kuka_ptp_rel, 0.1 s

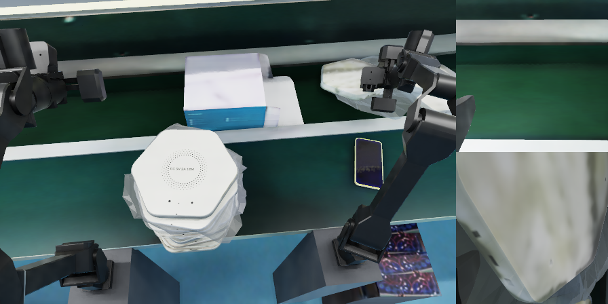R joints -27 117 85 -22 -9 -101, 477 -518 83, 59 -13 -80, 78 -18 60, 86. L joints 0 70 73 -43 0 0, 355 308 288, 77 1 -64, 1 -100 -1, 86. Camera -124 2 764, 50 -4 -86, -9 -100 0

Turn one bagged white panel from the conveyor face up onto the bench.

R: PTP_REL {A1 0.02, A2 -0.93, A3 -0.69, A4 1.12, A5 -0.09, A6 0.29}
